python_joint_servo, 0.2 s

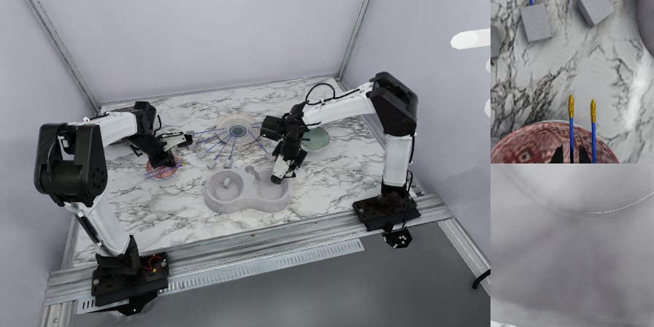R joints 50 111 71 -51 3 -83, 226 -144 18, 4 -4 -100, 73 69 0, 28. L joints -17 102 67 -47 18 60, 316 247 66, 6 -34 -94, -98 -19 1, 13. Camera -263 151 768, 58 -16 -80, -27 -96 0
right.servo_j([0.880, 1.939, 1.245, -0.885, 0.051, -1.454])
right.gripper.move(0.028)
left.servo_j([-0.295, 1.774, 1.178, -0.820, 0.318, 1.050])
left.gripper.move(0.013)

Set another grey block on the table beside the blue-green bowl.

right.servo_j([0.876, 1.932, 1.230, -0.880, 0.055, -1.442])
right.gripper.move(0.010)
left.gripper.move(0.012)
